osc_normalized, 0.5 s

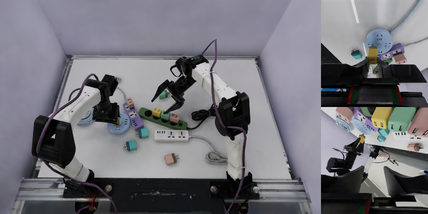R 304 4 188, -30 67 -68, -58 -69 -43, 64. L 281 205 95, 2 8 -100, 100 -1 2, 27. Camera -162 -4 934, 52 1 -85, 1 -100 -1

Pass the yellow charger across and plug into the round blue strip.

[-0.003, -0.001, -0.006, -0.002, 0.006, 0.000, -0.49, 0.000, 0.000, 0.000, -0.003, 0.003, 0.001, 1.00]
